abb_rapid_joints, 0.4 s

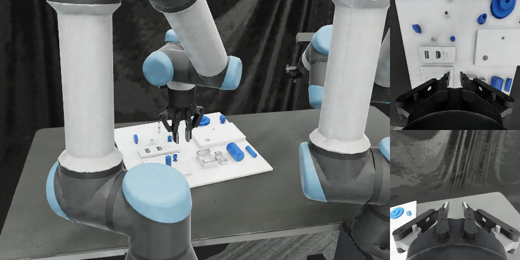R joints -199 -86 143 -197 -86 -4, 520 -266 190, 75 -18 -64, -22 -97 1, 34. L joints -213 -83 127 -134 -90 -41, 437 127 75, 0 0 -100, 15 -99 0, 26. Camera -603 313 661, 86 -19 -47, -21 -98 0
T_ROB_R: MoveAbsJ [-198.6,-86.1,142.9,-197.2,-85.7,-4.0], vmax, fine, tool0;
T_ROB_R: g_MoveTo 34.0;
T_ROB_L: MoveAbsJ [-212.5,-82.6,127.1,-134.5,-90.3,-41.3], vmax, fine, tool0;
T_ROB_L: g_MoveTo 26.1;

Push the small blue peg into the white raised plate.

T_ROB_R: g_MoveTo 33.9;
T_ROB_L: MoveAbsJ [-212.0,-86.6,133.2,-136.4,-90.2,-40.8], vmax, fine, tool0;
T_ROB_L: g_MoveTo 26.2;
